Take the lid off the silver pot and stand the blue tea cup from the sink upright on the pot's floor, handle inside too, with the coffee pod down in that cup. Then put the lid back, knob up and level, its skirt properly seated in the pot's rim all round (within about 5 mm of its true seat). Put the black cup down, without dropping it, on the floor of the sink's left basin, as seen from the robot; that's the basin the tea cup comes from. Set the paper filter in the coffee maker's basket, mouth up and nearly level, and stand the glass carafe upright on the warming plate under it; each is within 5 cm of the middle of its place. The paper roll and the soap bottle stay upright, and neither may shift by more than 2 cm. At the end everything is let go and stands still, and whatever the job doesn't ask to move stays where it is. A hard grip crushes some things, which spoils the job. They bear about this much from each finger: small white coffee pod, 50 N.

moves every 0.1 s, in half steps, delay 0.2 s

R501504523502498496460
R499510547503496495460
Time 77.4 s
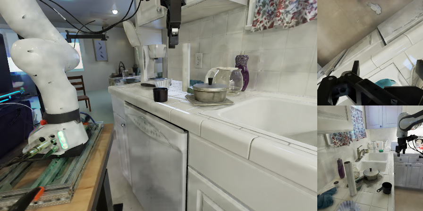C516 R513493372499600496499504600083e395414386

R500516592507492489460
R500520629510488484469
R498522662514486479478
R495524677514484476486
R491524682515484475495
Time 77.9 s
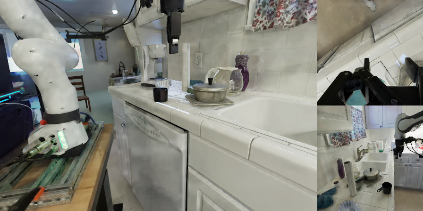C516 R514496385502600499493501600049e393414386

R491524682517484476500
R493522681518484475500
R493522678519484476500
R493522678519484476500
R492522680521484478500
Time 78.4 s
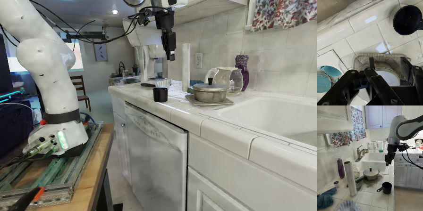C516 R515501421516598510479493598040e389415385

R493522681521484478500
R494524683522484480500
R494528683520482481500
R495530684520482481500
R497536683520482484500
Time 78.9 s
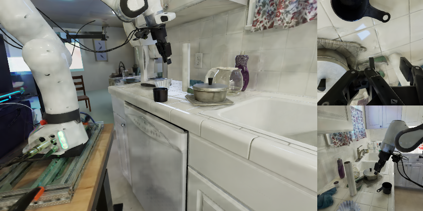C516 R512504456528592526465485592040e393414386

R498542685520482484500
R505552668518484488500
R514558654515486490500
R523558613512492496500
R528554583509494498500
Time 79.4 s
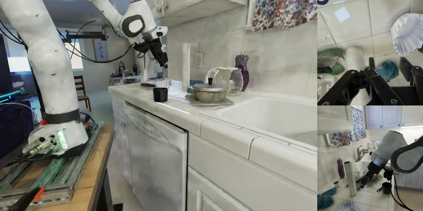C516 R508511488535585540451480585040e405413393

R528534550504498499500
R524514532
R518500522
R514492517
R511490514
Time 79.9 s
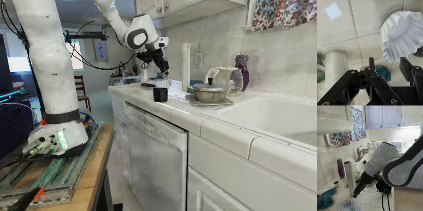C516 R510521499534584543449478583040e417414401

R512492511
R510496510
R508500506
R507502502
R504502499
